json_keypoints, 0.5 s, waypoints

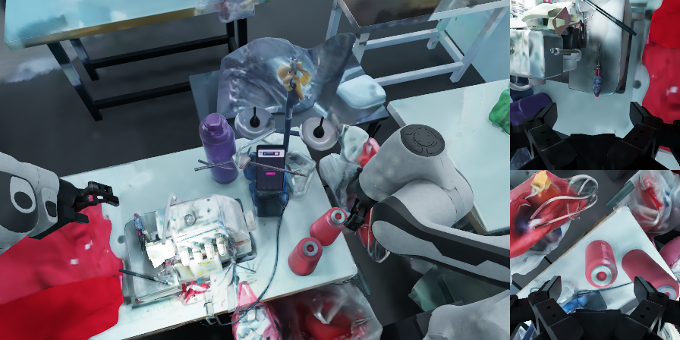R 326 -148 233, 8 8 -99, -76 64 -1, 85. L 473 438 252, 3 -39 -92, -8 92 -39, 85. Camera 53 176 1048, 47 -13 -87, -27 -96 0
{"right": {"points": [316.3, -157.4, 351.7, 366.3, -181.8, 233.2, 286.1, -114.2, 231.8]}, "left": {"points": [469.2, 485.0, 362.2, 468.9, 486.1, 231.3, 477.2, 390.0, 272.4]}}

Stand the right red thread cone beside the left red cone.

{"right": {"points": [304.7, -178.4, 381.1, 354.4, -202.7, 262.3, 274.0, -135.2, 261.3]}, "left": {"points": [469.4, 485.3, 362.2, 468.9, 486.5, 231.2, 477.3, 390.2, 272.4]}}
